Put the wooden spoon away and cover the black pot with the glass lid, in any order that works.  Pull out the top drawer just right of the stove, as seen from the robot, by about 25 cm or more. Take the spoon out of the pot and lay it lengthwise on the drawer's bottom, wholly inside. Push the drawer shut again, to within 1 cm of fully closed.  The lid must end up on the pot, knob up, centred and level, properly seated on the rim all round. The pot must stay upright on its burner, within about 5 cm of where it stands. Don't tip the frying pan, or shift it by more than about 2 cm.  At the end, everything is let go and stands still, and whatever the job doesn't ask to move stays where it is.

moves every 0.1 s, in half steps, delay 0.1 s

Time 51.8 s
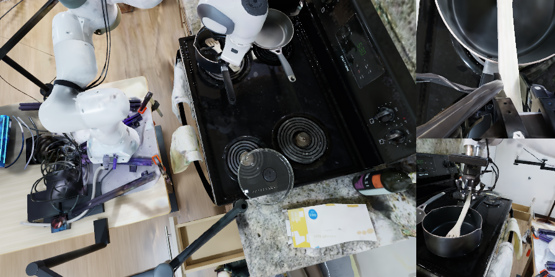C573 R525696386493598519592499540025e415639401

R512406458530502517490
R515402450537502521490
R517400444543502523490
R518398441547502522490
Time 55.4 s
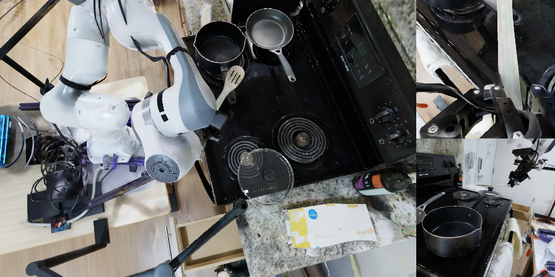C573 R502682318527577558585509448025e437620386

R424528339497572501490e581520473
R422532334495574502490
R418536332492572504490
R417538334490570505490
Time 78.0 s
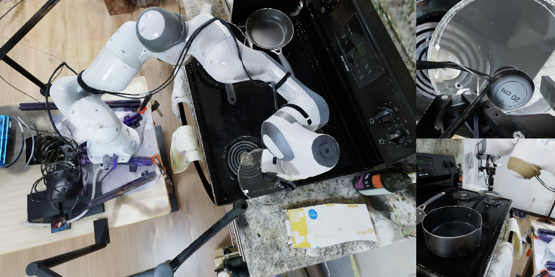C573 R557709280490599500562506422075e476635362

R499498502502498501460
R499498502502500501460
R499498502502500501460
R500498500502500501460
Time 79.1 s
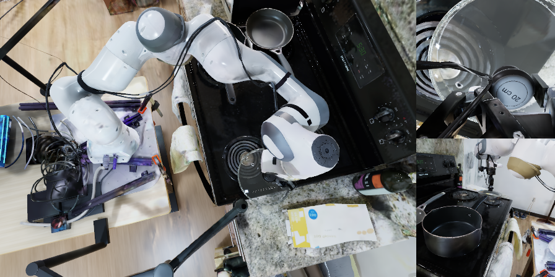C573 R557709280490599500562506422054e476634362

R502450501
R504426501498498499490
R506406500496494499490
R507386498495486496490
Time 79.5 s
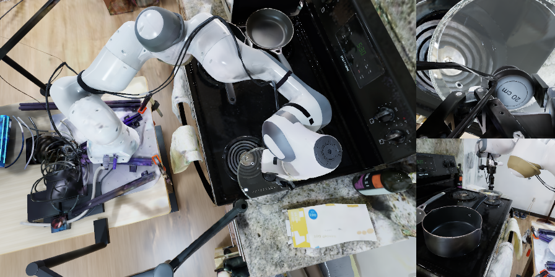C573 R556705280489599501562508422054e476633361

R506376500494478494490
R506368502492470491490
R505364504491466490490
R504400508492476493490e473468510
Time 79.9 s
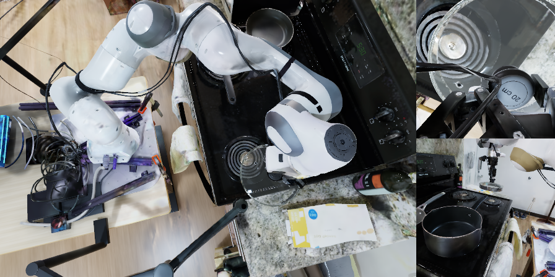C573 R557689279492600499570504429054e474628360

R505438510493486496490e484484509
R506470508494492498490
R505488504494496500490
R507490504493496502490
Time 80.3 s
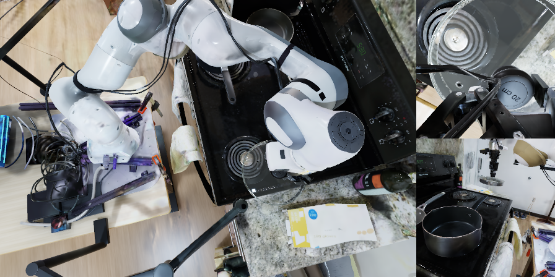C573 R557680279495600498575502434054e471624361

R507490504493498502490
R506490502493498502490
R506492502494498500490
R504496499
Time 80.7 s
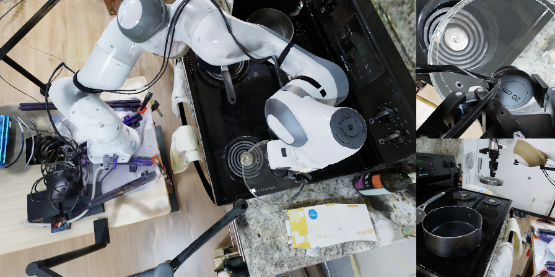C573 R557679280495600497577502436054e471624361

R501496496
R501498492
R501500492
R502502494
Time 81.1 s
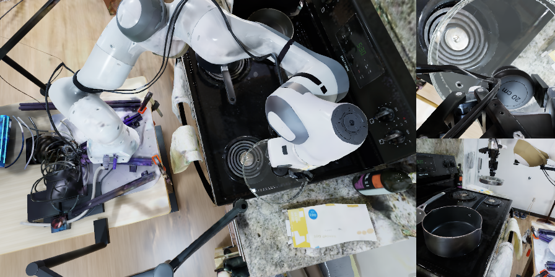C573 R557678280495600496577501436054e470624361

R502504494
R501504496
R501504496
hold
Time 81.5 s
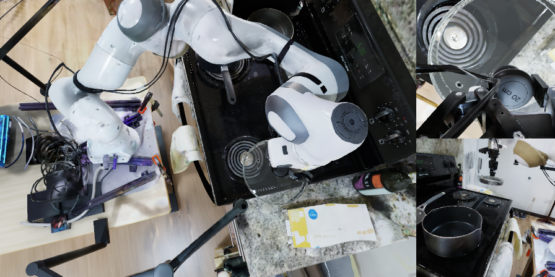C573 R557678280495600495577501436054e471624362

hold
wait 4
R503500503
R490498549503496499490
R475498593505492498490
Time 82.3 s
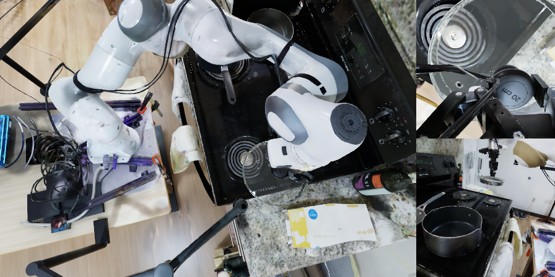C573 R557679280495600494577500436054e470624363

R462496635506486496490
R453498657508484496490
R447498662508484496490
R444500656508484496490e405514592
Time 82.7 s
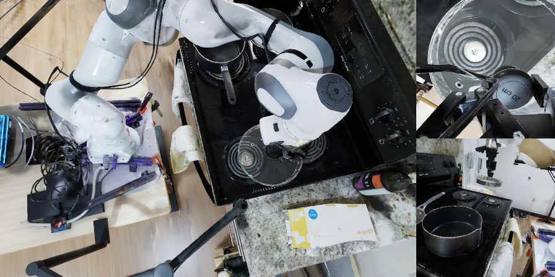C573 R553678297496600496581500441054e461624372

R443502648508484496490e408522583
R443502643508486496490
R443502643507486498490
R443500643507484498490
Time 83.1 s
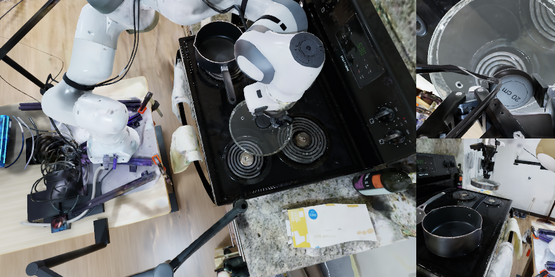C573 R546678321499600499585500448054e446624385

R444498646509484499490
R443496648509484499490e413536551
R445494648509486499490e417540546
R446494646507486498490
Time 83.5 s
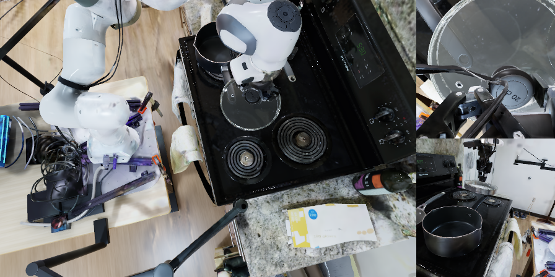C573 R539678343500600502590501456054e432627392

R446494644504486499490
R446494646504486499490
R446494646506484500490
R446492646507484498490
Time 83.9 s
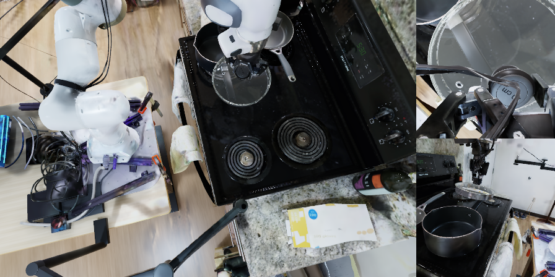C573 R532678365501600504593500463054e419631397

R446492646509484499490e435536518
R446492646509486499490e440538515
R446492644508486501490
R450492646506486500490
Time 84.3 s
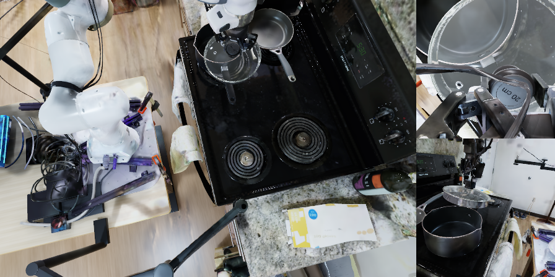C573 R525677388503600508596500471054e408635399

R451490648504484499490
R451490650506484500490
R466492607504488501490
R479494562503494503490e499514504
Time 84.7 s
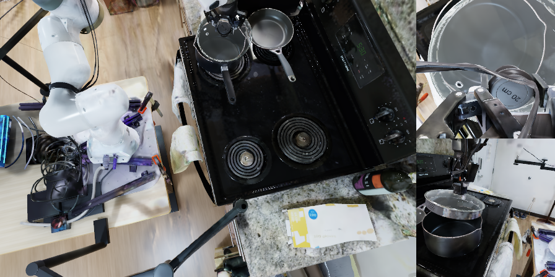C573 R518677409504599511598498479054e400638400

R494498523
R500498506502500507490
R501496503502500505490
R501496504502500505490
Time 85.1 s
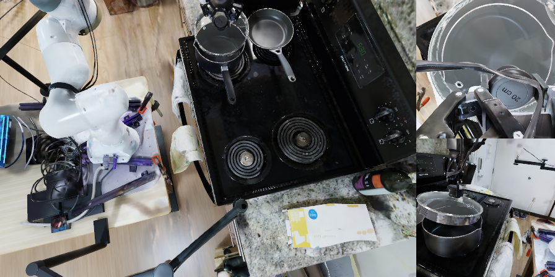C573 R516677414504599511598498480054e398640400

R502494505
R501494504
R501496504
hold
